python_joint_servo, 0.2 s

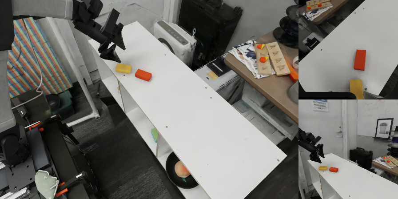R joints 34 123 90 -34 46 76, 448 191 387, 62 -45 -64, -71 -67 -22, 61. Camera 247 -348 897, 30 47 -83, 85 -53 0
arm.servo_j([0.595, 2.145, 1.572, -0.600, 0.806, 1.333])
arm.gripper.move(0.061)

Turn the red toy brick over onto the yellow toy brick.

arm.servo_j([0.571, 2.319, 1.839, -0.908, 0.985, 1.450])
